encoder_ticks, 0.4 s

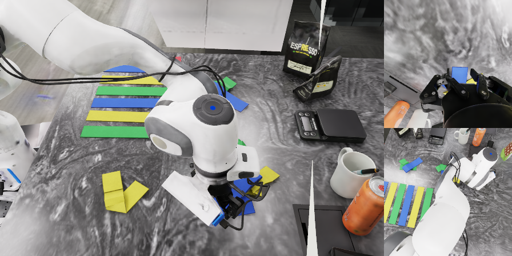R joints -32 28 0 -93 8 124 -73, 603 -346 17, 10 7 -99, -60 80 -1, 66. Camera 472 -766 711, 11 71 -70, 99 -14 1
1686,2365,2049,985,2138,3463,1213,66

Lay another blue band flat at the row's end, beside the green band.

1686,2368,2051,978,2144,3473,1215,67
